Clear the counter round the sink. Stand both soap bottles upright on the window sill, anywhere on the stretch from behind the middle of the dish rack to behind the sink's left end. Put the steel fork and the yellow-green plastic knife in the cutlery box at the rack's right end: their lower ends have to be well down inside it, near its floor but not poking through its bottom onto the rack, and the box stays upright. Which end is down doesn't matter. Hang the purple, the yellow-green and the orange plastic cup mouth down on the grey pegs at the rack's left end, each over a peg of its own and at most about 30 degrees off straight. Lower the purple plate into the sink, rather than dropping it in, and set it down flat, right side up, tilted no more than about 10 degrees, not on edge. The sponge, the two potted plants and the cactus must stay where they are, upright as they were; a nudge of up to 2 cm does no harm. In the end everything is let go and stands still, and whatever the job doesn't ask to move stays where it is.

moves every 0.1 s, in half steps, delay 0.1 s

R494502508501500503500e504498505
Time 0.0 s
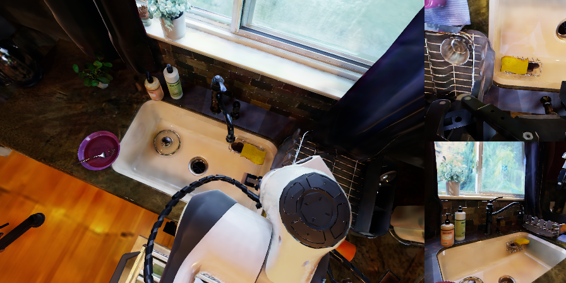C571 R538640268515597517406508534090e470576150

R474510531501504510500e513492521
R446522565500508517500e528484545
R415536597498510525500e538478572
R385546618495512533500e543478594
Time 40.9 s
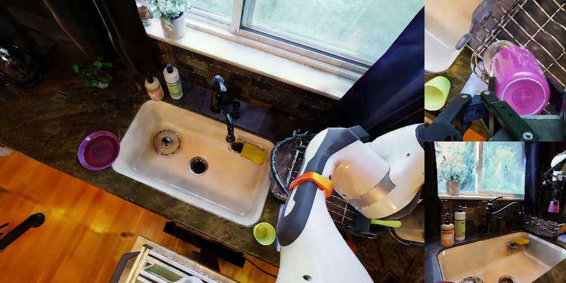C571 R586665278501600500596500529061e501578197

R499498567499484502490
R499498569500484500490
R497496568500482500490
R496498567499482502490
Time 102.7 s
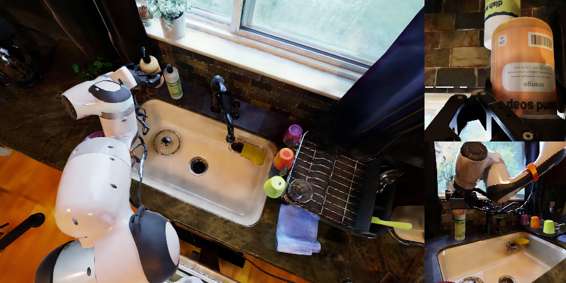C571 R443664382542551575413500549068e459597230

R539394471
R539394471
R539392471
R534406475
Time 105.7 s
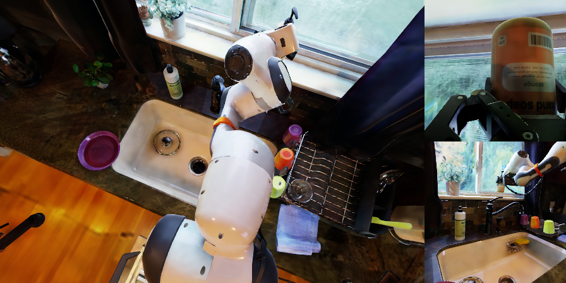C571 R556634387550552570418500558068e498597231

R504500501
hold
hold
R500516500
R500528500
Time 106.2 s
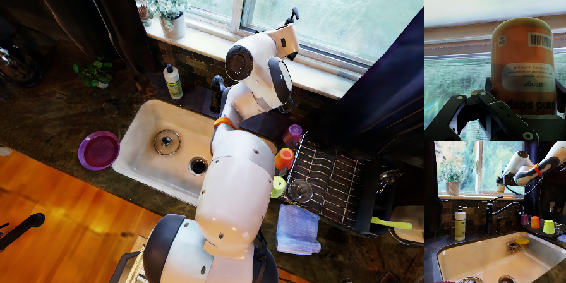C571 R557634387550552570418500558067e498597231

R500534500
R500516500
R501510498
R501512498
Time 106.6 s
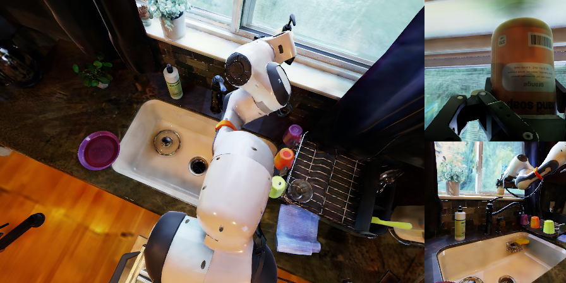C571 R557639388550552570418500558067e498598232

R501516498
R500510500
R500508500
R498512499
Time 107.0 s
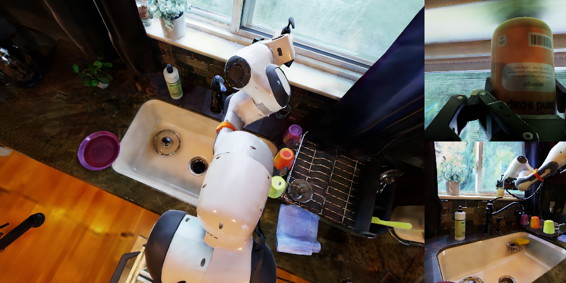C571 R557642388550552570418500558067e498598232

R501516498
R501510498
hold
hold
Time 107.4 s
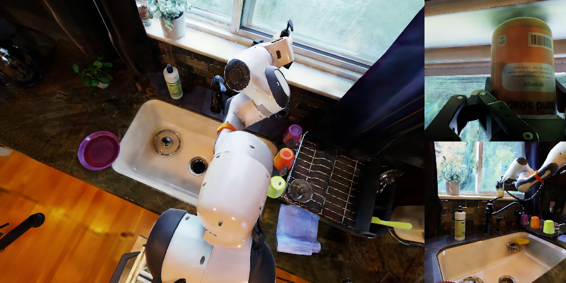C571 R557644388550551570418500558067e498599233

hold
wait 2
R500500500499500502523
R500500500499500502523
R500500500500500500523
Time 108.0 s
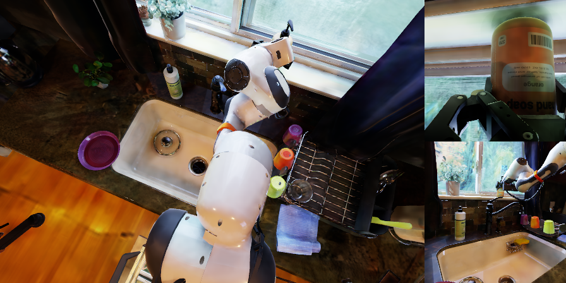C571 R557644388550552570418500558071e498599233

R499502497500500500516
R486500481500500500506
R474494463
R466490450
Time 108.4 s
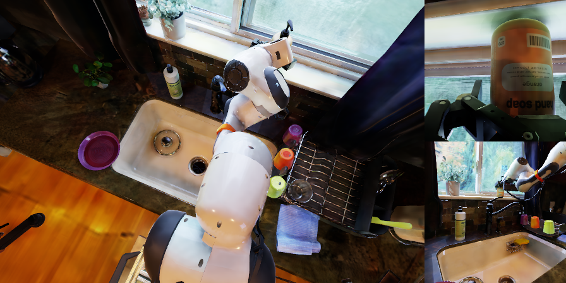C571 R556643386549552570418500558090e497597231

R467490449
R469488453
R469484453
R468476454
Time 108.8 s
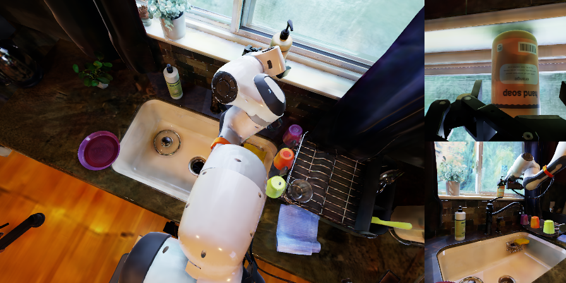C571 R549640376549551570418500558090e492588222

R470472455
R471468457
R471468457
R483482472
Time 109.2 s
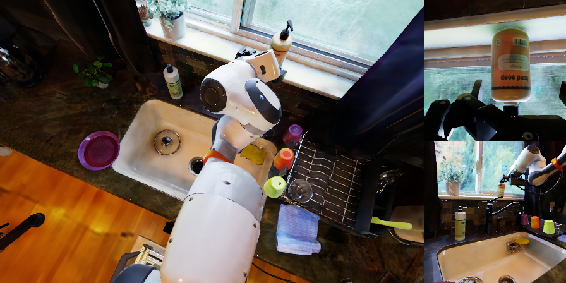C571 R543634367549551570418500558090e489582213

R495498489
R502506504
R501502506
hold
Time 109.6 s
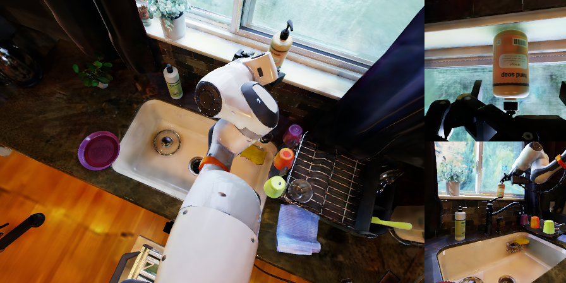C571 R541633365550552570418500558090e488580210

hold
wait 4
R477512513499500502500e495504511
R411544546495500504500e481516535
R321588580490502508500e454534568
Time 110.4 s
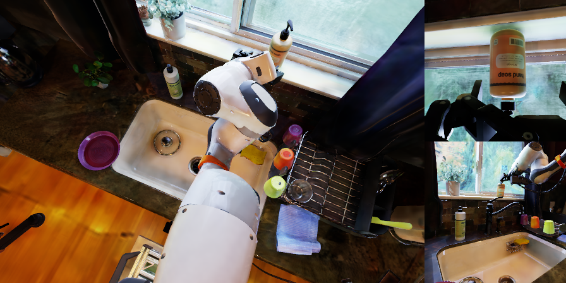C571 R537634367549552570418500557090e487582212

R244620593489504509500e426552588
R203632572490506508500e402564588
R200632537492506504500e391570572
R225620503494506501500e390570552
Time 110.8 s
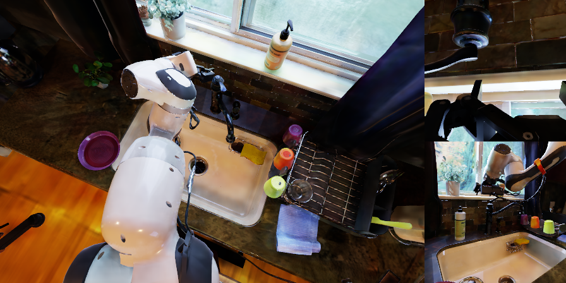C571 R482660382546560565419499558090e472592227

R280592482496506499500e408558529
R373552482e442538514
R460514495e482512505
R508496503
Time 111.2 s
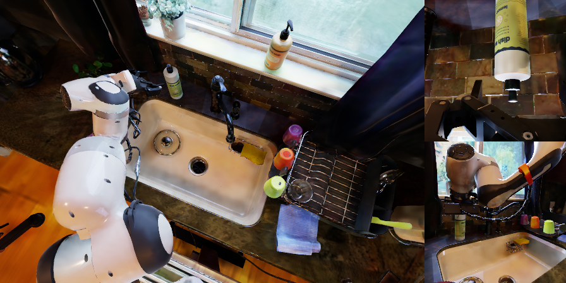C571 R442677379548562562421500561090e455602234

R511498502
R496500495
R496498495
R501498498
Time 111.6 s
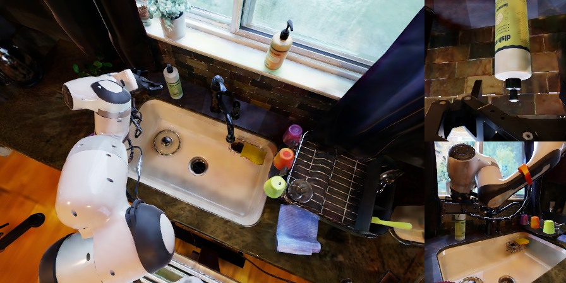C571 R443677380547562562420500561090e456602234

R501500498
hold
hold
hold
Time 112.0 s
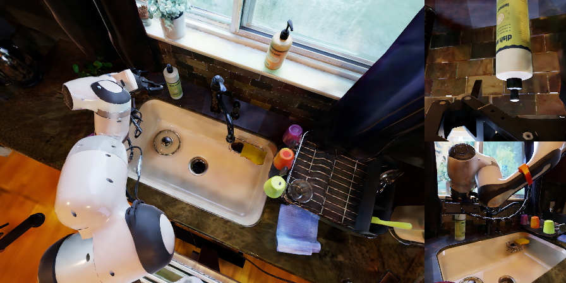C571 R443677379548562562421500561090e455603234

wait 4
R499522504
R500546507
R508560520
R515554532
R524540540
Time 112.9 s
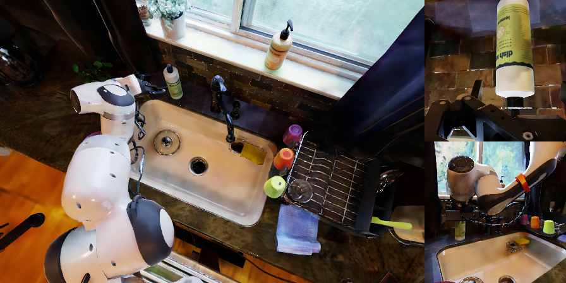C571 R445686381548562562421501561090e455607237

R527538542
R527530542
R522522539
R516516530
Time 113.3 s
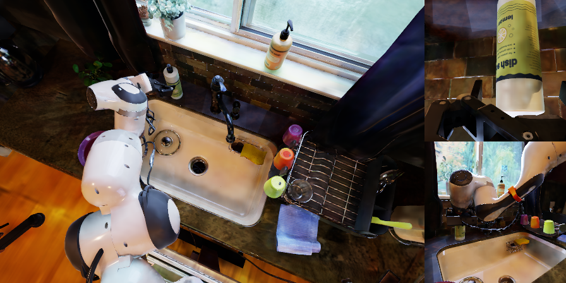C571 R451693389548562562421501561090e456614242

R506510516
R507508514
R509508516
R512510518
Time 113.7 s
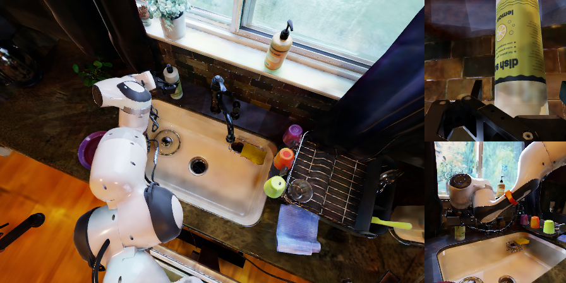C571 R453695392548562562421501561090e457618245

R509510516
R502504508
R502504508
R505508511
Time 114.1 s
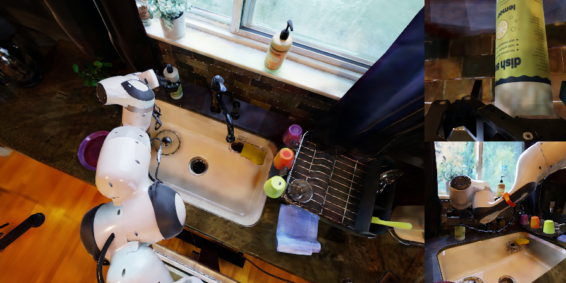C571 R454696395548562562421500561090e458621246

R510510514
R507508512
R501504506
hold
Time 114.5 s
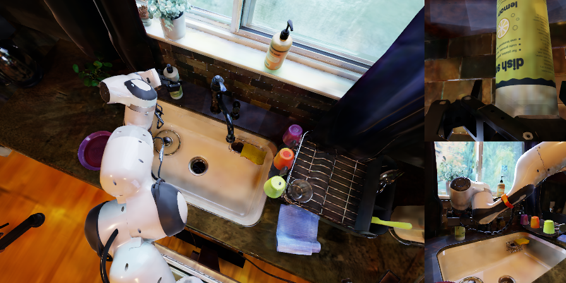C571 R456697396548562562421501561090e458623248

hold
hold
R500502500500500500460
R500502500500500500460
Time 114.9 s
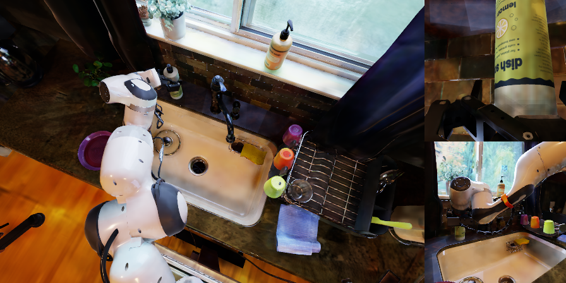C571 R456697396548562562421500561089e458623248

R499500502500500500460
R499500502500500500460
R500500500500500500460
R500500500500500500460
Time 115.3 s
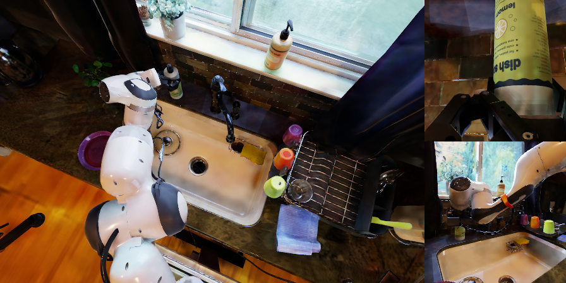C571 R456697397548562562420500561063e458623248

R496480492500500500460
R490460486500500500460
R489440481
R490440479
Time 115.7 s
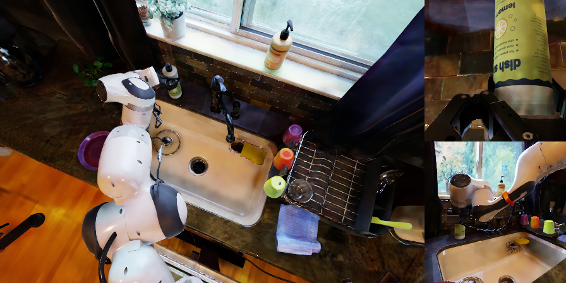C571 R454692395548562563420500561062e458620246

R494434477
R498420474
R502398468
R505392465
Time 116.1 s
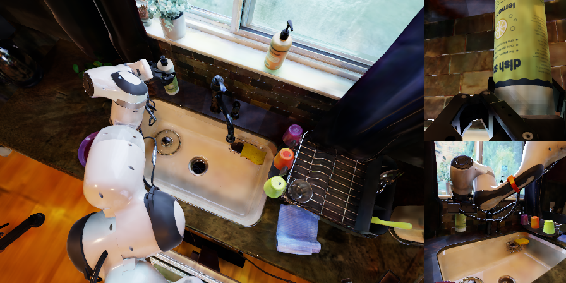C571 R453677391548562563420500561062e459610241

R505392465
R505392467
R504392466
R505392465
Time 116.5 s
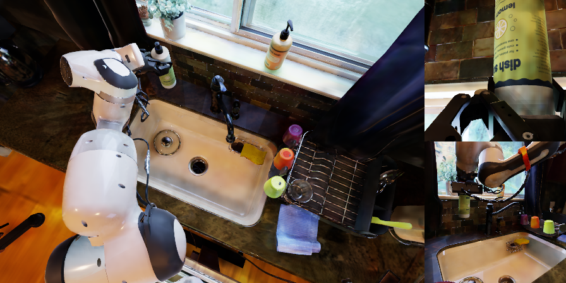C571 R454654385548562563420500561062e461598232

R505392465
R506394466
R505394467
R504392469
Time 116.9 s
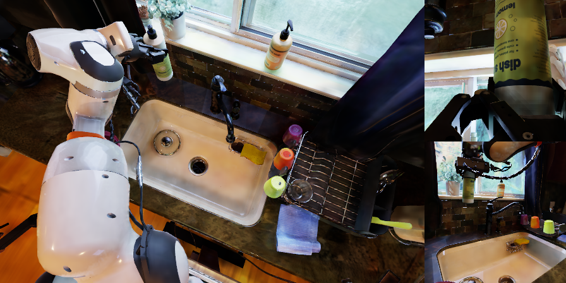C571 R455632378548562563420500561062e464590224

R502404472
R502418475
R502460487
R502488497
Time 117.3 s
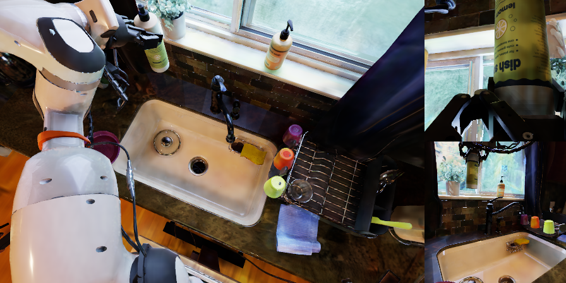C571 R456614373548562562420500561062e465587219

R501504503
hold
R500492500
R500496500
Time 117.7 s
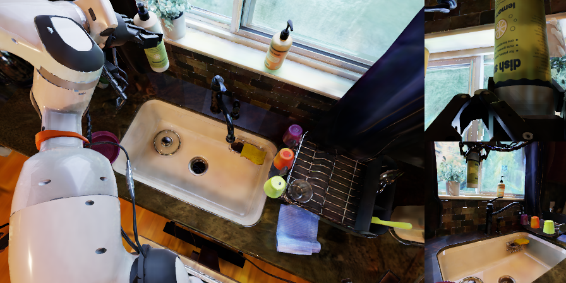C571 R456614373548562562420501561062e465587219

hold
hold
R517500511e504502505
R561506539497498501490e514514526
R621516574495496504490e532532553
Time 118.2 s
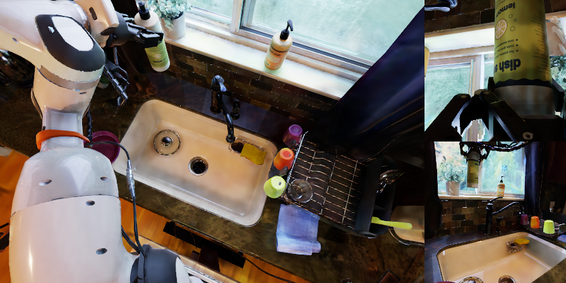C571 R459613374548562562421501561062e466588221

R678520601497496505490e549550574
R710518600498496503490e563562579
R716514583502496501490e570566571
R708506560503494499490e573562556
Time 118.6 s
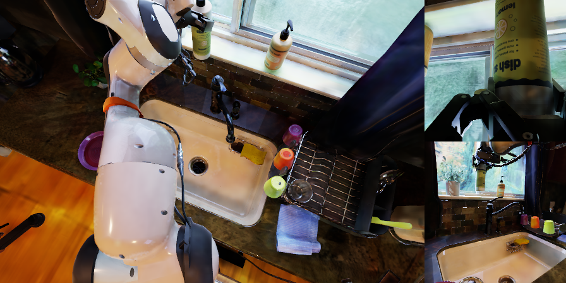C571 R497617391546564561420501560062e476596233

R672504539504496498490e562550540
R605502520e539534524
R528500509e510514509
R492498502
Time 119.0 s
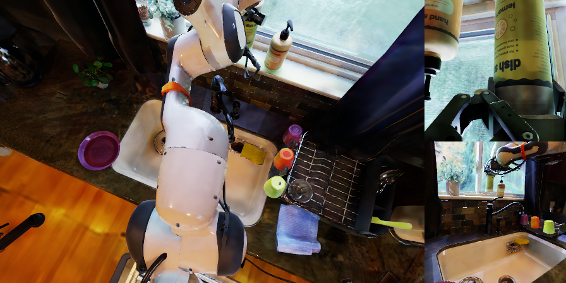C571 R529618398546562564419501558062e488606241

R494498498
R504500498
hold
hold
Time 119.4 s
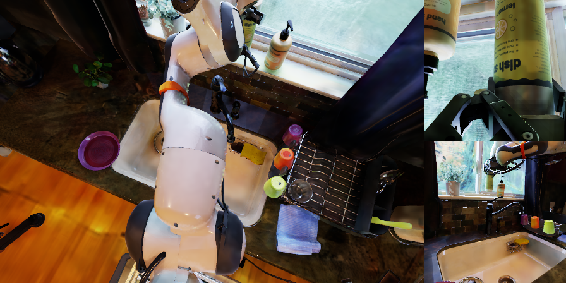C571 R528618398546562564419501558062e487606241

hold
hold
R502516501
R500530500
R500534500
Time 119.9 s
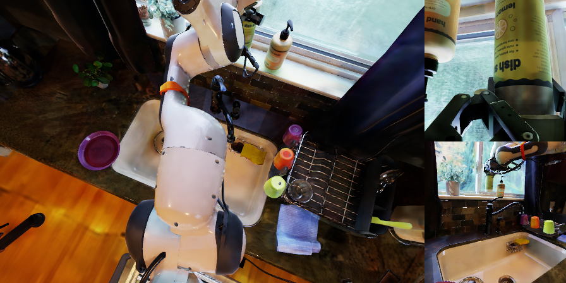C571 R528620399545563563418500558062e487606241

R501516498
R499508497
R498510499
R500516500
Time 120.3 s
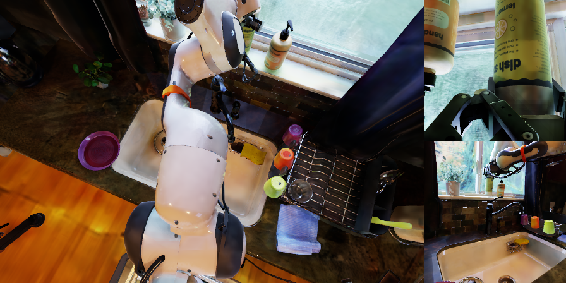C571 R528624398545563563418500558062e487605240

R500510500
R500508500
R500510500
R500514500
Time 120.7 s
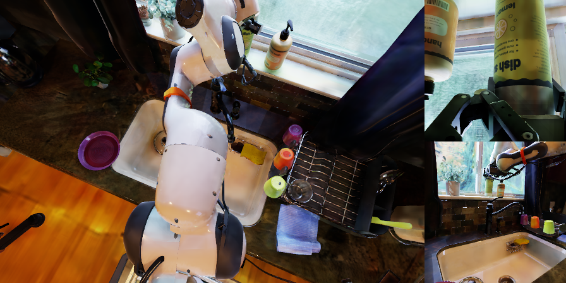C571 R528627399545563563418500558062e487604240

R501508498
hold
hold
hold
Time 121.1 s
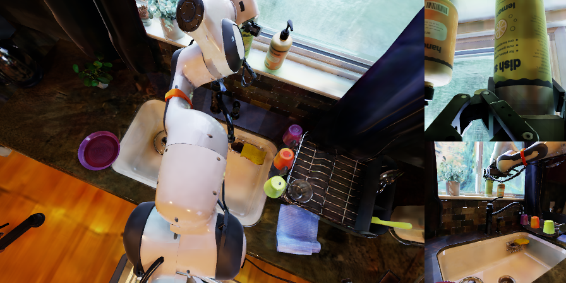C571 R528628399545563564418500558062e487604240

hold
R500500500501500498528
R500500500501500498528
R500500500502500501528
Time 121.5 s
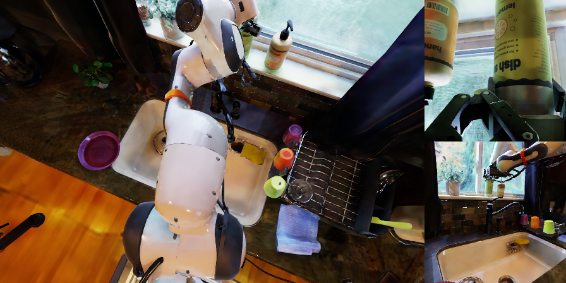C571 R528628398546562564418500558063e487604239

R500498500500500500528
R488500482500500500518
R475498466500500500508
R466490450
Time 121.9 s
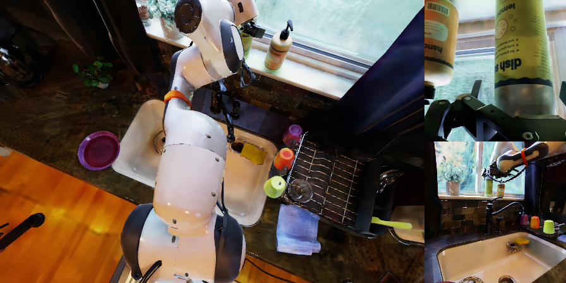C571 R526628397546562564418500558091e486602237

R467488449
R469488453500500500460
R470486455500500500460
R470476455500500500460
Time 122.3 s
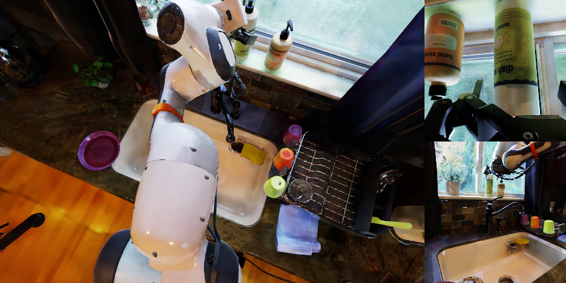C571 R519625387545562564418500558082e483591227

R470472455500500500469
R470470455500500500479
R471468457500500500490
R485482473
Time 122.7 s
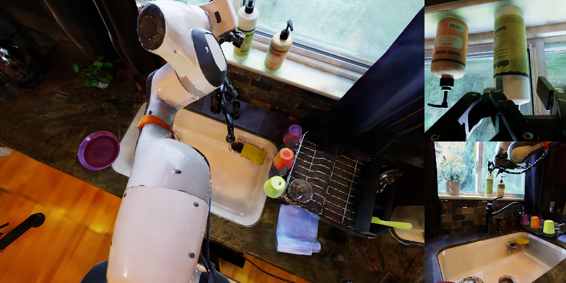C571 R513618378545562564418500558045e481584219

R497496491
R502508504
R501504506
hold
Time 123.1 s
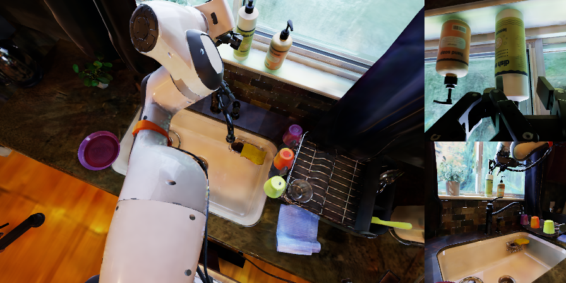C571 R512617376545562564418500558045e481583216

hold
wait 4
R487506501498496499500e497500501
R456524501493486493500e494500498
R409554499484472484500e486498495
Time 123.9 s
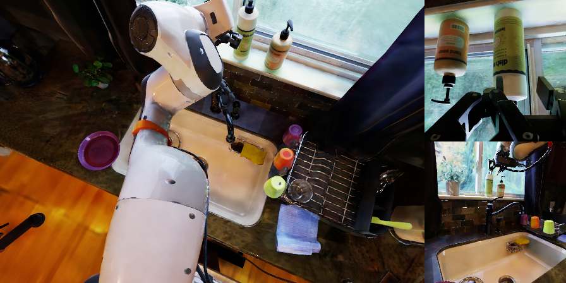C571 R510618376544562565417502555045e480583216

R366580494477458477500e478496493
R332598481474444470500e475494488
R305612463472434467500e471492483
R286628438470426463500e470490480
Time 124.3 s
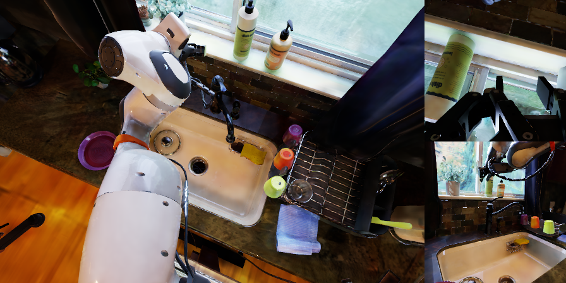C571 R480635375534566567406526521045e476582215

R274636413469418460500e468492479
R272638385471412457500e468492476
R282638358476410457500e470490473
R298634335477410458500e471492471
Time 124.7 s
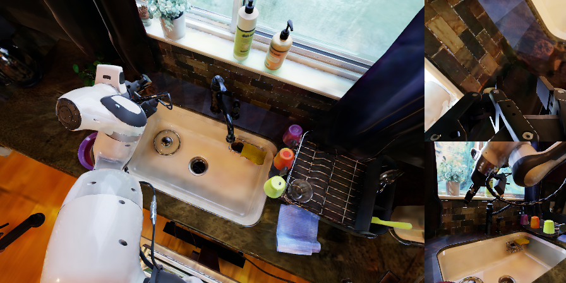C571 R431665355513573567426552457045e469581211

R321628319481410461500e475492473
R350616312483414464500e477492473
R381600316485420468500e482492473
R411584331489430473500e485494476
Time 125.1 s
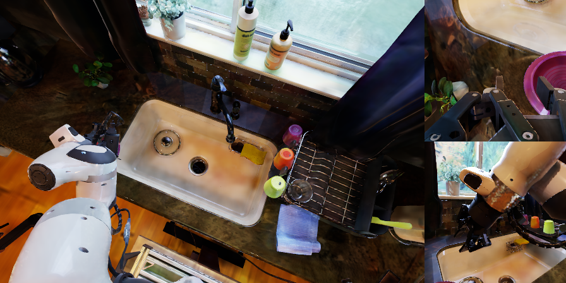C571 R394691317493581558486556419045e463580206

R436566355493444478500e489494481
R462546392496458485500e494496484
R483524440497476491500e498496489
R496506481499492497500e502498494
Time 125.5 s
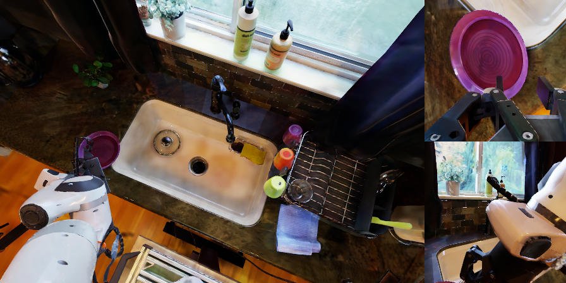C571 R381704290484586549526551418045e460579203

hold
hold
hold
hold
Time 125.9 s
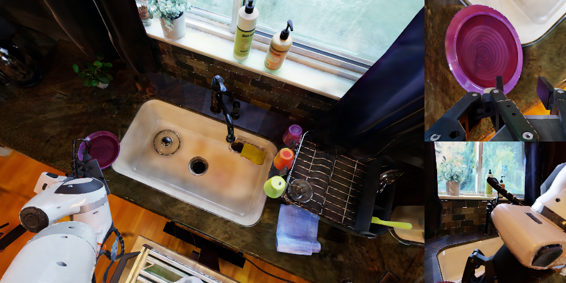C571 R380705289484586548528551418045e460579203

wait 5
R500524507500500500476
R500548514500500500476
R497564522500500500479
R492556523499498502490
